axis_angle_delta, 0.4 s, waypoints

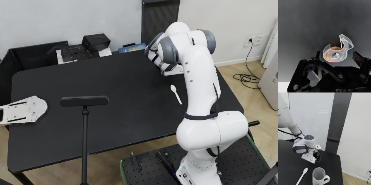R 693 -134 17, 40 -3 -92, 11 99 2, 88. Camera -356 381 1183, 60 -19 -77, -30 -95 0

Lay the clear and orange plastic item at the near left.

position: 0.5 -0.2 -0.7; rotation: -0.61 -0.70 -0.37 1.6
